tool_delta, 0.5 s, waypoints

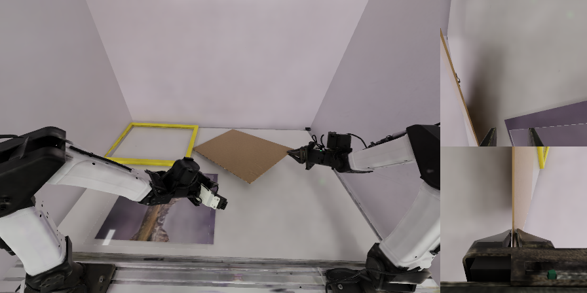R 319 488 526, -60 44 67, -28 -90 34, 4. L -16 520 361, 64 62 45, -37 77 -53, 28. Camera 590, 1 66 76, 100 -1 0

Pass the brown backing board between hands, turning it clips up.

R501578461506499497496 L465437471556507474516
